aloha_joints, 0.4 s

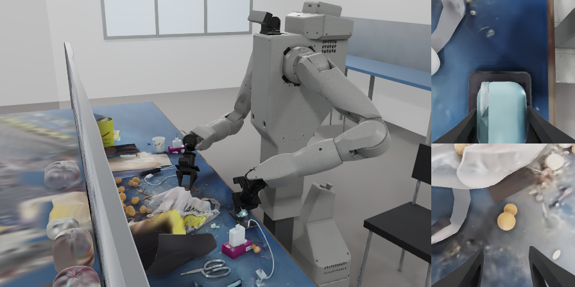R joints -13 -23 41 99 -4 -48 30, 510 44 52, 32 58 -75, 86 -51 -2, 43. L joints -11 70 -27 -110 7 11 49, 349 291 31, 2 -51 -86, -100 -1 -2, 47. Camera 991 1684 879, -33 -88 -34, -93 36 0
[-0.189, 1.223, -0.476, -1.922, 0.119, 0.194, 0.864, 0.52, -0.220, -0.408, 0.720, 1.736, -0.072, -0.846, 0.517, 0.48]

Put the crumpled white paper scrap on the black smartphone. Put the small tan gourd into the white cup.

[-0.189, 1.245, -0.465, -1.945, 0.139, 0.206, 0.864, 0.73, -0.221, -0.406, 0.720, 1.736, -0.071, -0.845, 0.515, 0.48]
